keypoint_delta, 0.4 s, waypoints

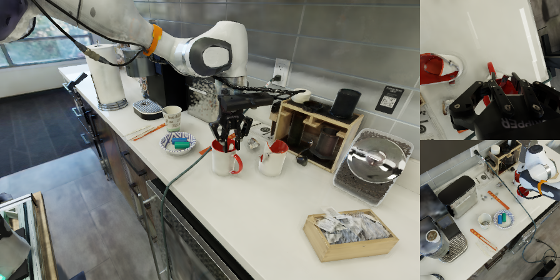R 73 381 551, 6 98 -19, -94 -1 -35, 38. Camera 515, 1 54 84, 100 -1 0

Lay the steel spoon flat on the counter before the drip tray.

R496498497497499498505499501
